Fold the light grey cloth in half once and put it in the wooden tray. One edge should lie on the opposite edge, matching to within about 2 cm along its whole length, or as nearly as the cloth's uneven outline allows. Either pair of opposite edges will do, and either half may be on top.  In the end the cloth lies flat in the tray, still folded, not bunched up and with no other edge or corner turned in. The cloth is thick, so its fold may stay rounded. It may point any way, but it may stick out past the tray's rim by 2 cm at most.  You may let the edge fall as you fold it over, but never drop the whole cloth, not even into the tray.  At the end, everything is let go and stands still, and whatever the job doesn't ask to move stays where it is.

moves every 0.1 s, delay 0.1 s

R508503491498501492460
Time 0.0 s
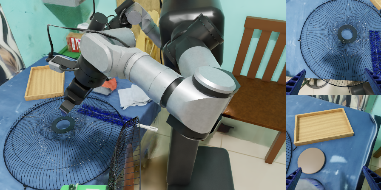C541 R436668526419559496497502600104e541662525 L449638392449583522537498593103e534585338

R515506482496503484460
R515503475496503483460e464492510
R515504475496503483463e465482548
R516506478497503482475
R516507481498503482490
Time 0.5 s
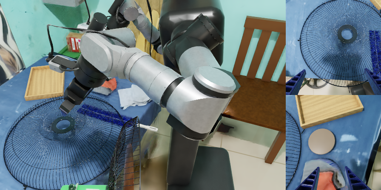C541 R445671516439579495505510599040e527656535 L449638392449583522537498593103e534585338

R519509482499504481500e456443557
R517509483499505482500e460453528
R515509481499507483500
R515510481499509484500
R515511481499510485500
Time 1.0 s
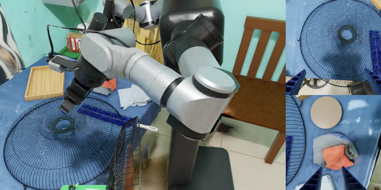C541 R455676506467594496520511597034e508635555 L449638392449583522537498593103e534585338

R515512482499511485500e478483492
R514512483499513486500e480487489
R512512484501515488500
R512513484502515489500
R512514485502515490500
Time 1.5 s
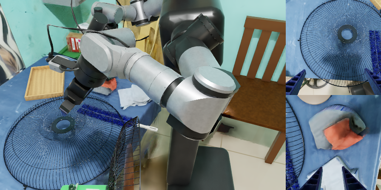C541 R463682497491600500545504589034e498629549 L449638392449583522537498593103e534585338

R511514487502516490500
R511514487502517491500e490496487
R510514488503517492500e490495488
R509514489504516492500
R509514489504517492500
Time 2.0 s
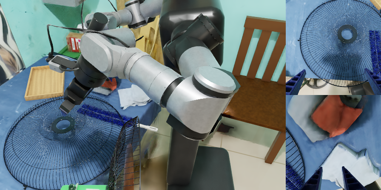C541 R468690490508600504570491571034e494628542 L449638392449583522537498593103e534585338

R509513489505518492500
R509514490505517493500e492495489
R508514490505517494500e492492492
R503508498503510497500
R503507496502508497500
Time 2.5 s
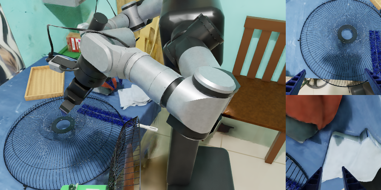C541 R473696485522597507586477546034e491628536 L449638392449583522537498593103e534585338

R504508494503511496500e494494494
R505509493503511495500e493491495
R501505499502506498500
R501504499502505499500
R502504497502505498500
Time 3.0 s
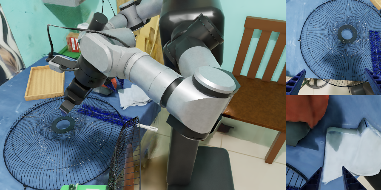C541 R475699482529596507590471532034e489626533 L449638392449583522537498593103e534585338

R503505497502506497500e494489498
R503505497502506498500e493487500
R500505501503506499500
R502504498502506498500
R501502498501503499500
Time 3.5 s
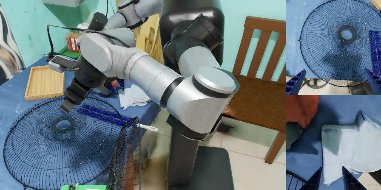C541 R476702481533594507592466521034e487624532 L449638392449583522537498593103e534585338

Re498496500
Re498495501
hold
hold
hold
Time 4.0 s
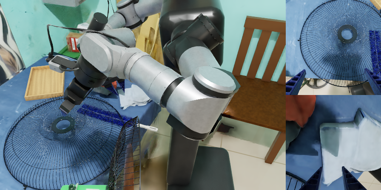C541 R477702480534594507592466520034e487623532 L449638392449583522537498593103e534585338

R499503501
R499505502500501500500
R500506503
R501506503500502500500
R500506503e498495503
R500506502e497494502
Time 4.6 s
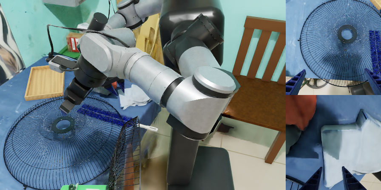C541 R476704481534594506592466518034e487624532 L449638392449583522537498593103e534585338

R499506502
R500506502
R500506501
R501507500
R501507499
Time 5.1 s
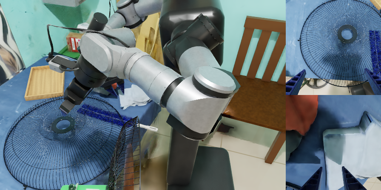C541 R476707482533594506593466517034e487623532 L449638392449583522537498593103e534585338

R502505499
R501505499
R501506499
R501505500
R501505500
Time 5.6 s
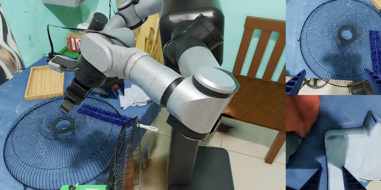C541 R476709482533594506592466517034e487624532 L449638392449583522537498593103e534585338

R501507499
R500500500
hold
hold
hold
R500503500500500500467
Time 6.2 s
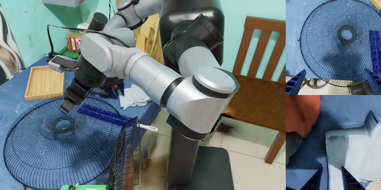C541 R476709482533594506592466517032e487624531 L449638392449583522537498593103e534585338

R500505500500500500467
R500507500500500500480
R501505500500500500490
R501504500500500500490
R501504500500500500490
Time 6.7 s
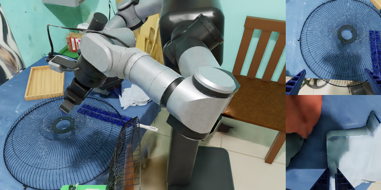C541 R475710482533594506592466517010e487624532 L449638392449583522537498593103e534585338

R501504500
R501504500
R501504500
R501504500
R501504500
R504487500499500503490
R507470500499500507490
R508456499498499509490
R506452497498498510490
R503451497498498510490
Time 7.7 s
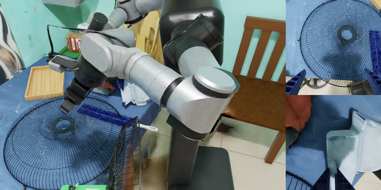C541 R478698482525597505595475516010e488619540 L449638392449583522537498593103e534585338

R501451496497498511491
R493450497497499512491
R488450499497499513491
R478455502497499514491
R472461505498499513491e501466511
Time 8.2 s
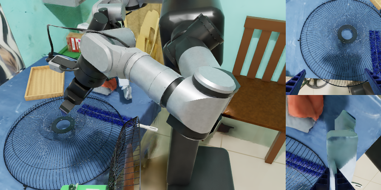C541 R475674482504600500598496518010e487606548 L449638392449583522537498593103e534585338

R468468506498499512491e502469510
R466474507498499512491
R467481508498500511491
R467484508498500510491
R466488508499500509491
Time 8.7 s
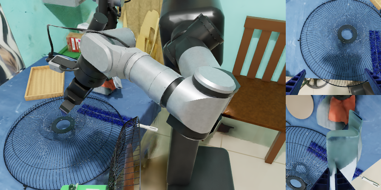C541 R458660485483599497597517519010e489596553 L449638392449583522537498593103e534585338

R465489507499500509491
R465492507498500509491
R465494508498500509491
R466497509498501509491
R466498509498501509491
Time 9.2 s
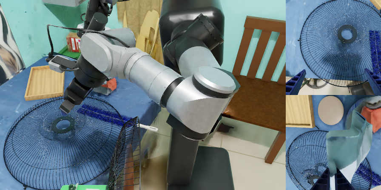C541 R440656488467594494592533519010e490595555 L449638392449583522537498593103e534585338

R466499509498500509491
R466500509498500509491
R466500509498501509491
R467500509498501509491e502514501
R467500510499500509491e502515501
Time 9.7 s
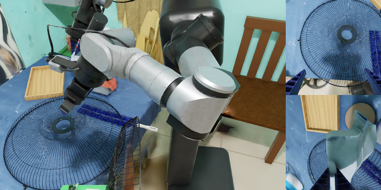C541 R422655492451587490585550517010e492597557 L449638392449583522537498593103e534585338

R467500507498500509491
R466500507498500509491
R466500508498500509491
R466501508498500509491
R467502508498500508491
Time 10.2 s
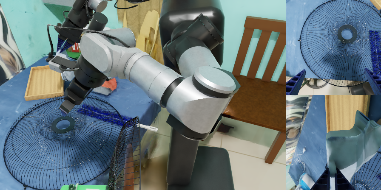C541 R404654496437576487575564516010e492603557 L449638392449583522537498593103e534585338

R467504508498500508491
R466504509498501508491e498517492
R467506509498501507491e497518489
R467506509498500506491
R467508510499500506491
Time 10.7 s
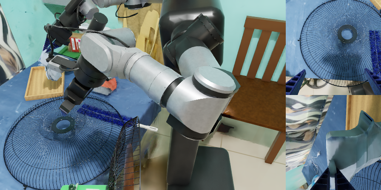C541 R387656500426566485564575514010e491609553 L449638392449583522537498593103e534585338

R467508509498501505491
R481506505
R484505505499501502491
R481505504499500503491
R480506505500500503491
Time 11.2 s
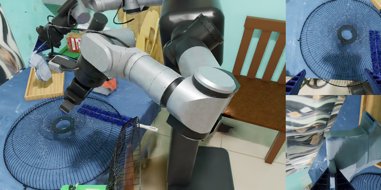C541 R374659503422560483559580512009e488612547 L449638392449583522537498593103e534585338

R488503504
R491502502
R490502501499500501491
R490502502
R492502502
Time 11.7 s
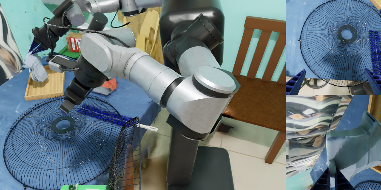C541 R368661504420558483557581512009e486613542 L449638392449583522537498593103e534585338

R493501501500500502491
R493500500e498504492
R494502501
R494502501
R495501502
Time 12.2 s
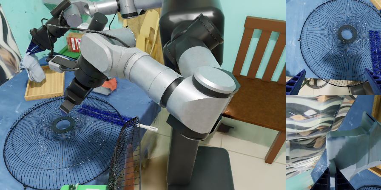C541 R365663505420557483556582513009e485614538 L449638392449583522537498593103e534585338

R497498500
hold
R499498499
R499498499
R499498498
R500499498
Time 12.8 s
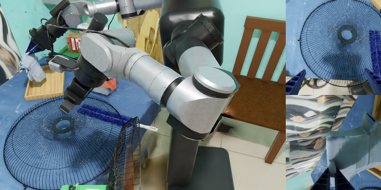C541 R364663505420557483556582512009e484613536 L449638392449583522537498593103e534585338

hold
hold
hold
hold
R503509501499500501491
R506518502
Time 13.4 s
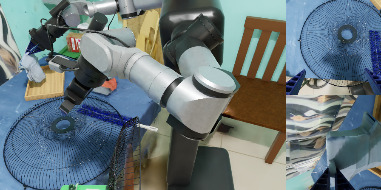C541 R364663505419556483555583512009e484614536 L449638392449583522537498593103e534585338

R511524505
R513521504
R517519504501500498491
R519518503501500496491
R520515503501500496491
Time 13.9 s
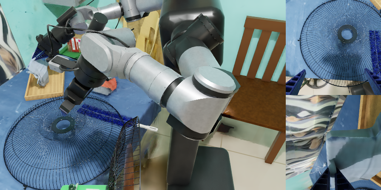C541 R370672507420557483556582511009e488619542 L449638392449583522537498593103e534585338

R520514503501499496491
R520515503501499495491
R520516504501500494491
R519517504501500494491
R518518504502500494491
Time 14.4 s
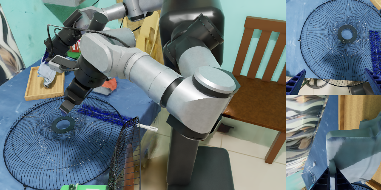C541 R379679508425564483562577513009e492621547 L449638392449583522537498593103e534585338

R513520502501500494491e503508498
R507521501501500495491e500508492
R496518500500501496491
R490513500
R488507499
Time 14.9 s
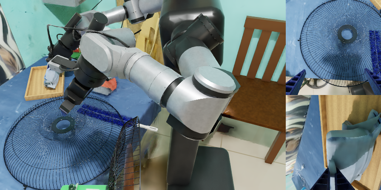C541 R382688509430570485568572514009e492624545 L449638392449583522537498593103e534585338

R493505500
R495505500
R495505500
R495505500
R495504500
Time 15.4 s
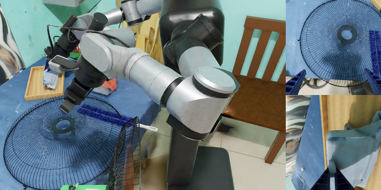C541 R378690508430570485568571514009e489623539 L449638392449583522537498593103e534585338

R495504499
R494503499
R495503500
R497502501
hold
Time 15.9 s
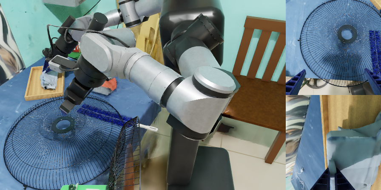C541 R376692508430570485568571515009e487623534 L449638392449583522537498593103e534585338

hold
hold
hold
hold
hold
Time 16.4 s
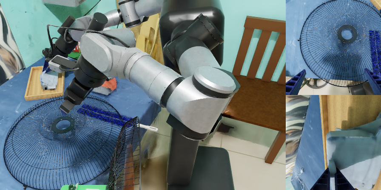C541 R376692508430570485569571514009e487623533 L449638392449583522537498593103e534585338

hold
R500500500500500499531
R500500500500500499531
R500500500500500500524
R501500500500500500505
hold
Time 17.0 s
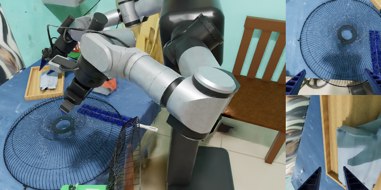C541 R376691507430570485569571514039e487622533 L449638392449583522537498593103e534585338

hold
hold
R505495504
R510490506
R514484508501499499500
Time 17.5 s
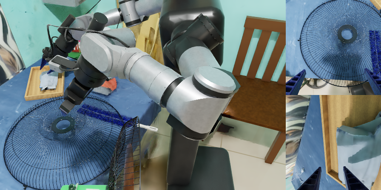C541 R377690509431570485569571513039e488622536 L449638392449583522537498593103e534585338

R516482506
R515475512501499499500
R516473515500499497500
R511469519500499497500
R508469521501500497500
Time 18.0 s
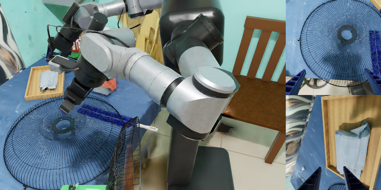C541 R385680516434574486572567515039e492618550 L449638392449583522537498593103e534585338

R503479512
R499491502
R500499497
R500499498
R500500498
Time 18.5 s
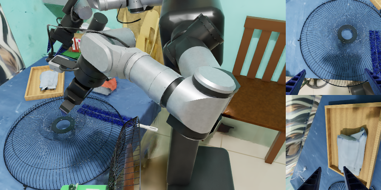C541 R386673521435575487574566515039e493614554 L449638392449583522537498593103e534585338

R500500498
R500499498
hold
hold
hold
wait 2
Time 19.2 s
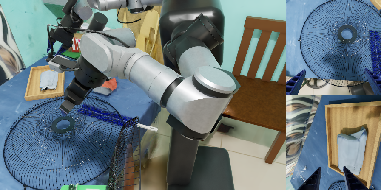C541 R386673521435575486573566515039e493614554 L449638392449583522537498593103e534585338

hold
hold
hold
hold
hold
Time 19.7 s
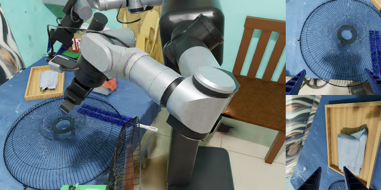C541 R386673521435575486574566515039e493614554 L449638392449583522537498593103e534585338

hold
hold
hold
hold
hold
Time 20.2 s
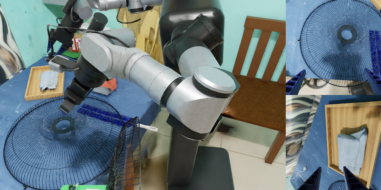C541 R386673521435575486573566515039e493614554 L449638392449583522537498593103e534585338

done
